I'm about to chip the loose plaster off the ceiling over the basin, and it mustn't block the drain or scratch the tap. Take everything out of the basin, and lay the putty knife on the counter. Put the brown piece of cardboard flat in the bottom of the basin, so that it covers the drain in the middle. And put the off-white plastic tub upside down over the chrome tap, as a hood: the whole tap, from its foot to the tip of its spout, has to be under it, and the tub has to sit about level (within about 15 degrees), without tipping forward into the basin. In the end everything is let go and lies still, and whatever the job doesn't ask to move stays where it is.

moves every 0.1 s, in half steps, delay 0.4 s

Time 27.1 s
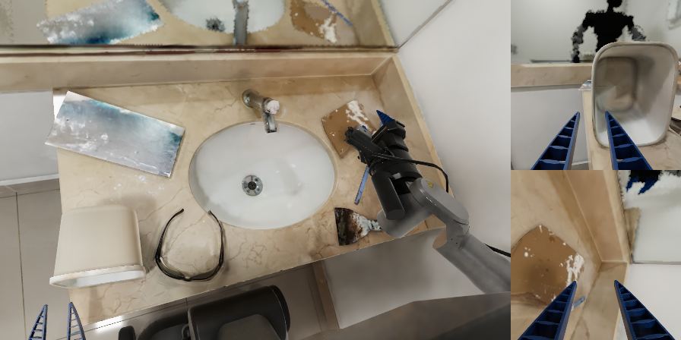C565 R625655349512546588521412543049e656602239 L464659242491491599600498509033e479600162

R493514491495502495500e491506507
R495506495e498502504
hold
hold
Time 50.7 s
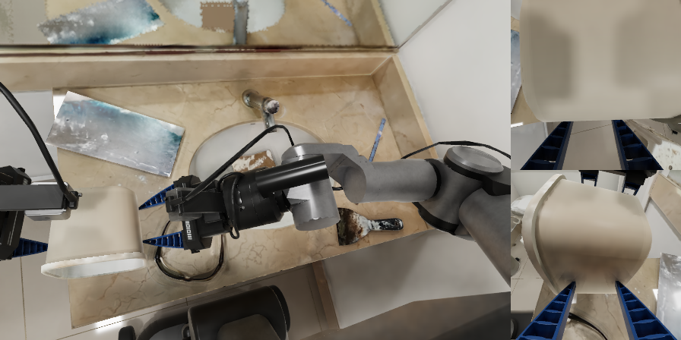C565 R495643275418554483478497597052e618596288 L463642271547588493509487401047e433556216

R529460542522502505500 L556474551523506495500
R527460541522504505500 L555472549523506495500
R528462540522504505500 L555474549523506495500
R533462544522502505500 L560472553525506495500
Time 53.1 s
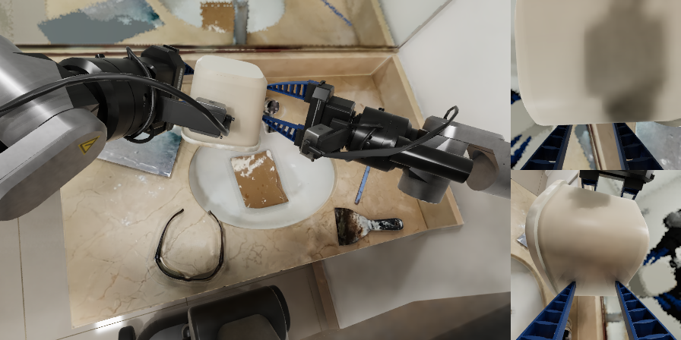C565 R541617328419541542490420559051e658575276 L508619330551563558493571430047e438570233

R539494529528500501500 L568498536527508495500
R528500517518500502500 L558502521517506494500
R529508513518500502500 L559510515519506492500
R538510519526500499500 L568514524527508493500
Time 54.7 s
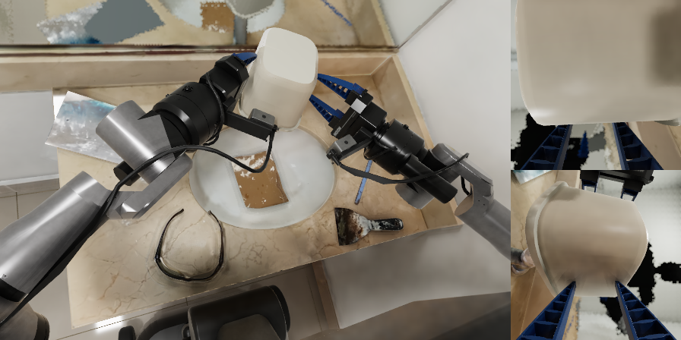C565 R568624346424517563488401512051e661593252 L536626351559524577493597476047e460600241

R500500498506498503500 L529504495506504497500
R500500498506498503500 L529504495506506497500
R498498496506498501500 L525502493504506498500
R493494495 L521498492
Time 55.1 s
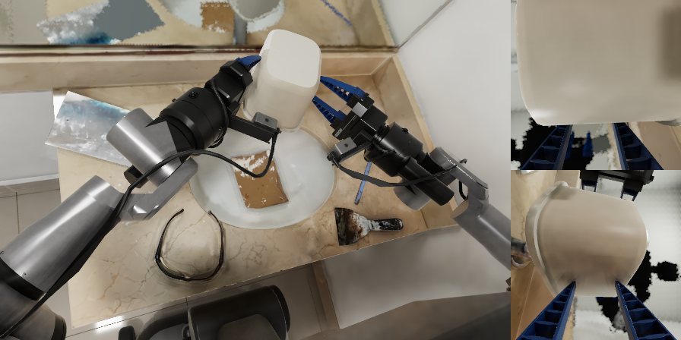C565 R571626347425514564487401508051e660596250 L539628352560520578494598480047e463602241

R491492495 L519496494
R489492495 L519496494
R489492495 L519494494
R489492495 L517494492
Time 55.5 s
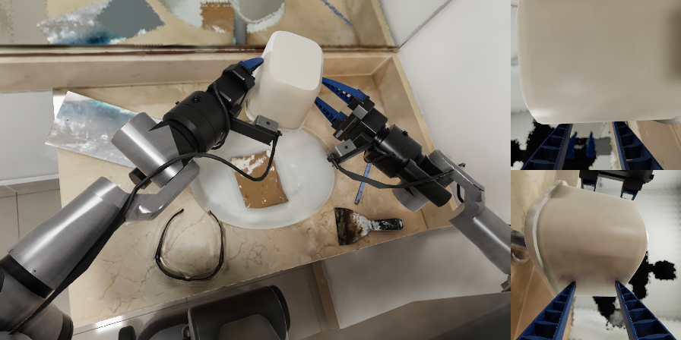C565 R572628347425513565487401505051e659597248 L540629352561518578494598483047e464603242

R489492495 L519494492
R489492495 L519494492
R489492495 L519494492
R489492495 L517494492
R489492495 L517494492
R489492495 L517494492
R489490495 L517494492
R489490495 L517494492
R490520501504492502500 L519522496502498498500
R489550509506488503500 L518550500506494499500
R487542505504490502500 L517542496
R486538500504494502500 L515540496
R486548498504496502500 L514550498
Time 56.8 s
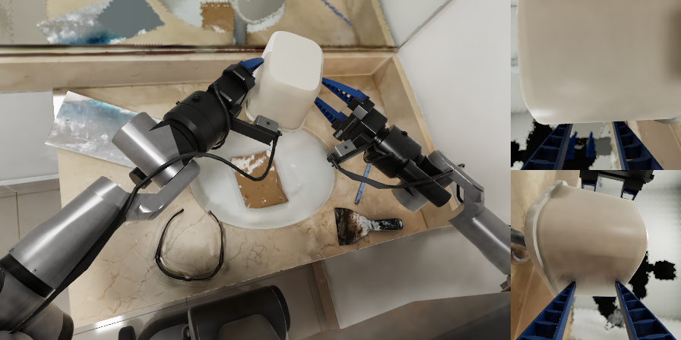C565 R573628348425512565487401504051e658598249 L540630352560518578493598483047e465604242

R486564498 L515566496
R486556500 L514558498
R486532498 L516534498
R486524502 L516526504
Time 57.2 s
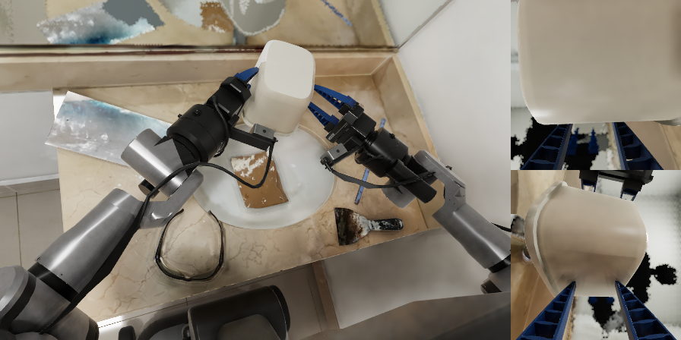C565 R573639349423511562488401501051e653603251 L541640353558516580495599485047e470608241

R485522508e462522512 L513524508
R485516504e467518506 L514518504
R487510507 L516512504
R487510507 L516512504
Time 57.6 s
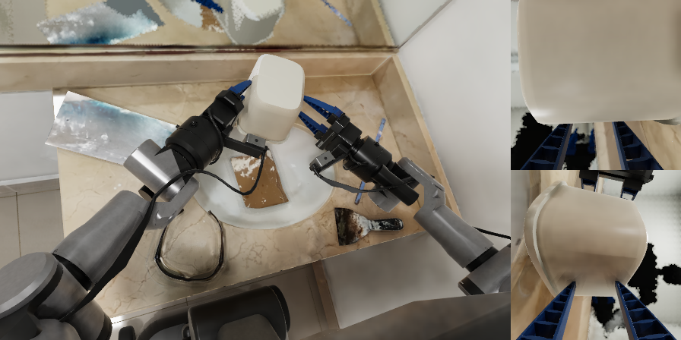C565 R573649350423511563488401502051e646608253 L540651354557516580494599484047e474608244

R487510507 L516512504
R488504503 L516506500
R486504498 L516506498
R486504496 L515506496
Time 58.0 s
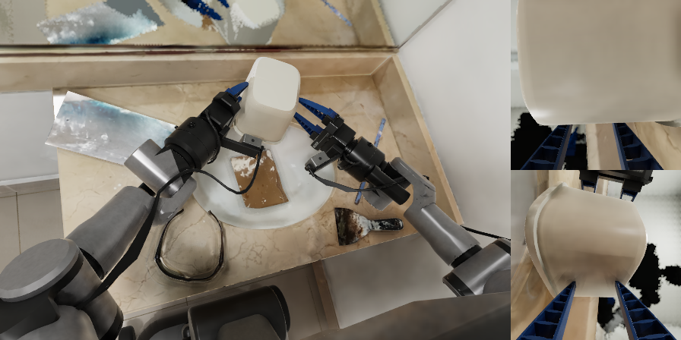C565 R572654351423511562488401502051e641610254 L540655355557516580494599484047e478608247

R488506497 L517506496
R488506499 L517506496
R488504499 L517506496
R488498499e484508500 L517500496
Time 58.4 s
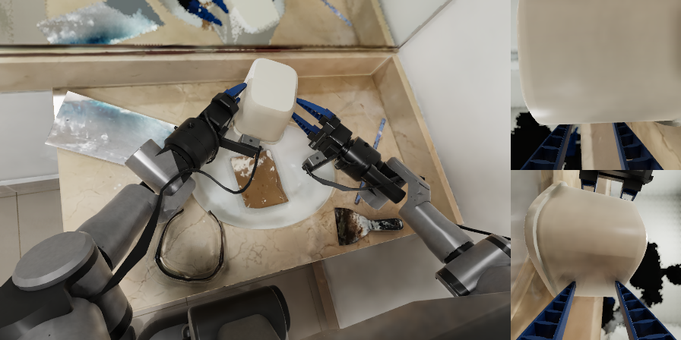C565 R572657352423511562488401502051e639611256 L540658356557516580494599484047e481607249

R488494497e486508498 L517496496
R490492497 L519494496
R488492497 L519494496
R488492497 L517494496
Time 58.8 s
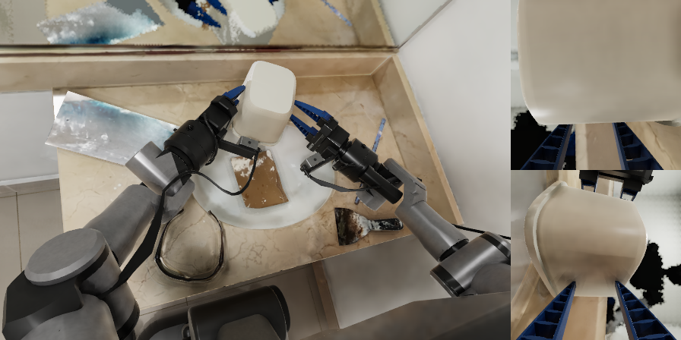C565 R572659352422511562488401502051e637612257 L539660356557516580494599484047e483608250

R488492497 L517494496
R488492497 L517494496
R488492497 L517494496
R488492497 L517494496
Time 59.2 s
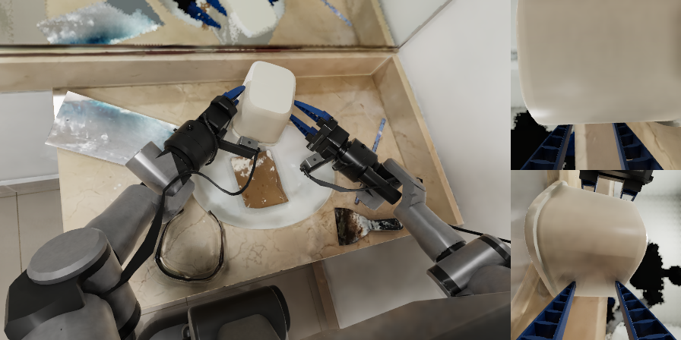C565 R572659352423511562488401502051e636613256 L539661356557516580494599484047e483608250

R488492497 L517494496
R488492497 L517494496
R488492497 L517494496
R488492497 L517494496
R490496497 L515496496
R490498497 L515500496
R504496496 L500500498
R517494494 L486498502
R530480498 L469484510
R544474505 L450474518
R545460511 L449460522
R541456513 L455454523
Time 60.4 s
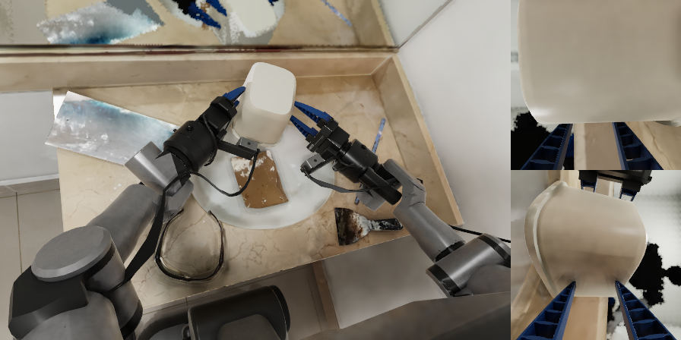C565 R572659352422510562488401501051e636612256 L540661356559515579495599485047e483607250

R539450515 L459450523
R539450515 L459450523
R525470509 L472470515
R510490503 L485490508
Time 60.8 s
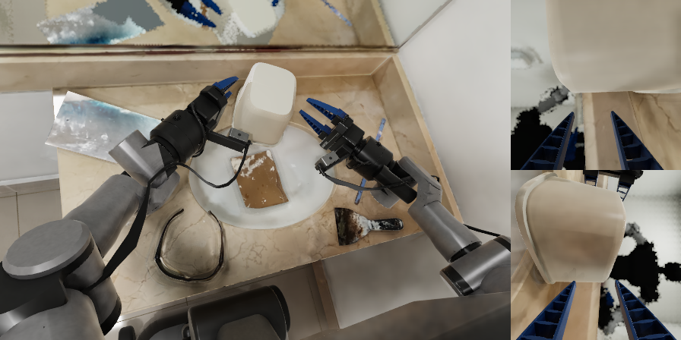C565 R580653353422510561489401501051e642610256 L533655359559515579495599485047e477604252

L494502501
L494500501
L494500501
L492500503
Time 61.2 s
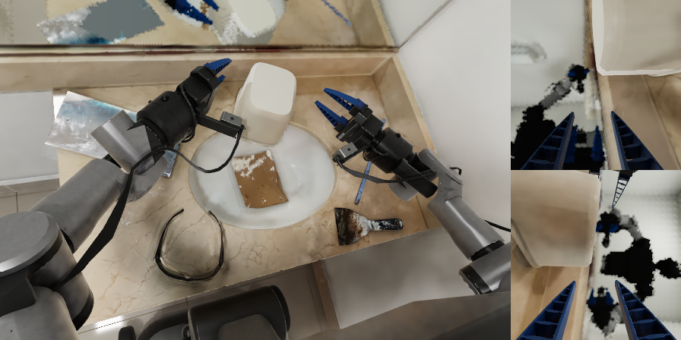C565 R585646355422509561489401501051e647606255 L528647362559515579495599485047e471599253

L492500503
L494500501
hold
hold
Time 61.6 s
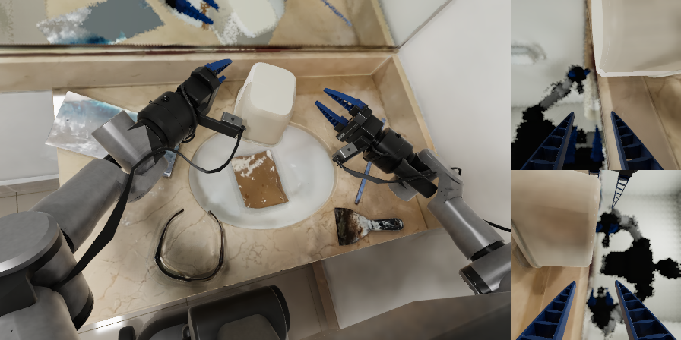C565 R585646355422509561489401501051e648606255 L528647362559515579495599485047e471599253

hold
hold
hold
hold
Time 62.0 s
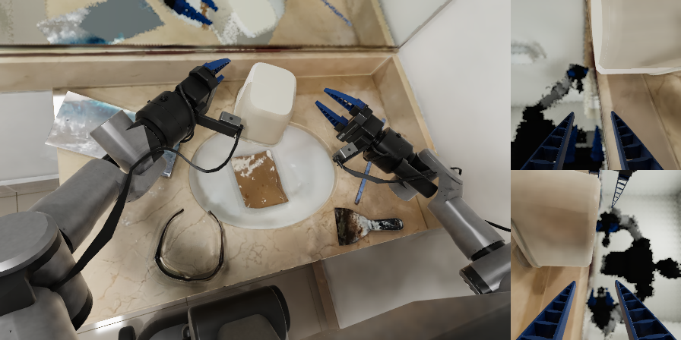C565 R585646355422510561489401501051e648606255 L527647362559515579495599485047e471599253

hold
hold
hold
hold
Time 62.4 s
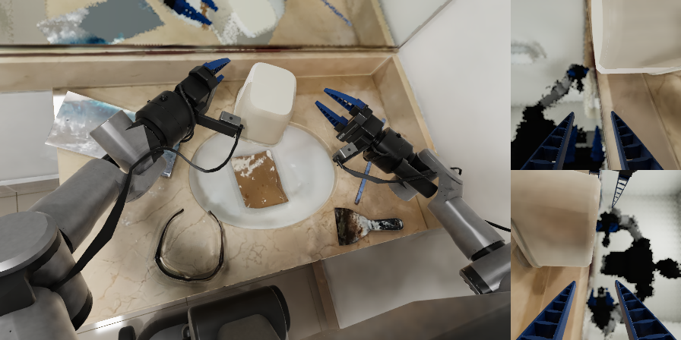C565 R585646355422510561489401501051e648606255 L527647362559515579495599485047e471599253

hold
hold
hold
hold
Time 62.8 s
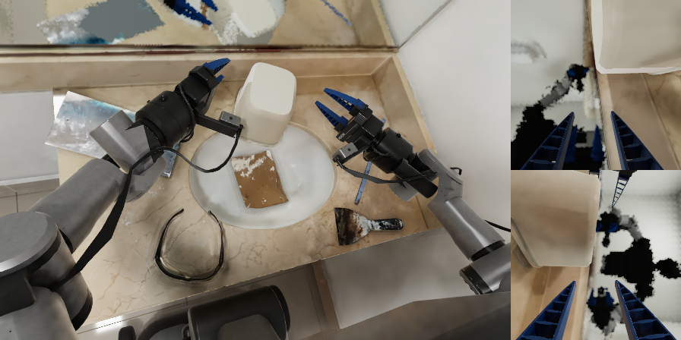C565 R585646355422510561489401501051e648606255 L527647362559515579495599485047e471599253

done
